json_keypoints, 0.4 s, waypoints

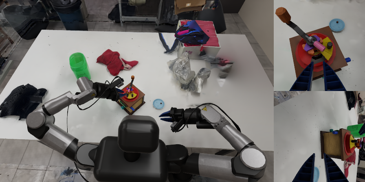R 271 -167 157, 17 79 -59, 46 46 76, 18. L 410 90 194, 37 -60 -71, -86 -50 -2, 19. Camera -130 -32 1051, 55 3 -83, 5 -100 0
{"right": {"points": [250.5, -261.5, 227.2, 262.3, -175.3, 142.4, 279.7, -157.8, 171.1]}, "left": {"points": [366.0, 162.2, 279.1, 393.3, 80.3, 193.6, 427.1, 99.9, 194.5]}}

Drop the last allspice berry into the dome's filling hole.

{"right": {"points": [250.5, -261.5, 227.1, 262.2, -175.2, 142.4, 279.6, -157.8, 171.0]}, "left": {"points": [347.3, 162.7, 293.9, 369.9, 84.9, 202.5, 411.8, 99.7, 211.5]}}
